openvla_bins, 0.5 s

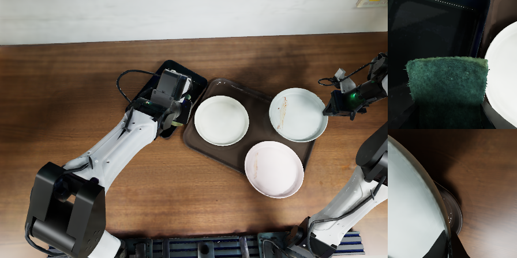R 428 -52 785, -26 30 92, 96 3 27, 3. L -47 -70 753, 15 -18 97, 96 26 -10, 42. Camera 790, 0 -36 -93

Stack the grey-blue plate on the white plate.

41 136 129 117 127 144 0 128 128 128 128 128 128 0
